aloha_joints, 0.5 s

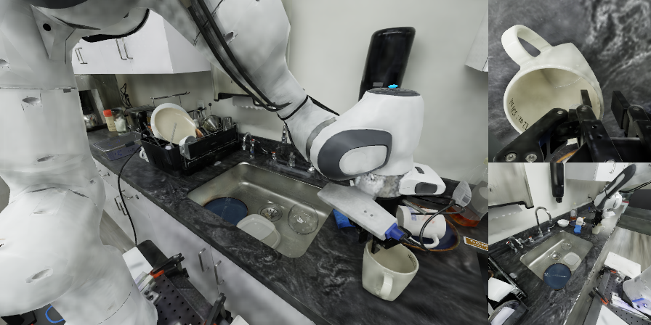R joints -24 10 -15 -128 4 147 -20, 454 -360 97, 11 -9 -99, 39 92 -4, 27. Camera 23 -374 489, 65 61 -45, 66 -75 -5
[-0.417, 0.180, -0.254, -2.241, 0.075, 2.560, -0.343, 0.31]

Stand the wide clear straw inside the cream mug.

[-0.386, 0.055, -0.257, -2.233, 0.002, 2.432, -0.266, 0.46]
